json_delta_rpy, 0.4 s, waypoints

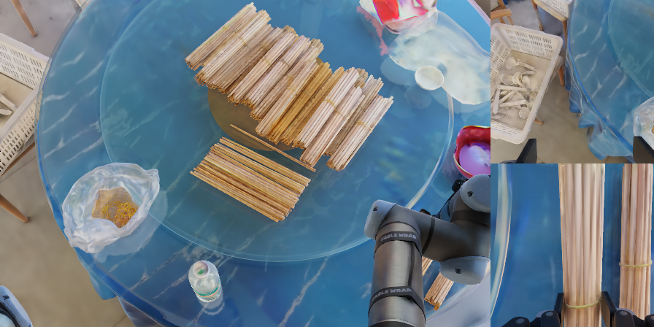R 479 -618 52, 1 -5 -100, -45 -89 4, 38. L 374 455 405, 49 3 -87, 0 -100 -3, 88. Camera 61 -241 1223, 41 8 -91, 19 -98 0

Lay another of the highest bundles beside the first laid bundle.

{"right": {"position": {"x": -13.8, "y": -12.6, "z": -36.8}, "rotation": {"roll": 0.2, "pitch": 0.3, "yaw": 0.0}, "grip": 0.00}}
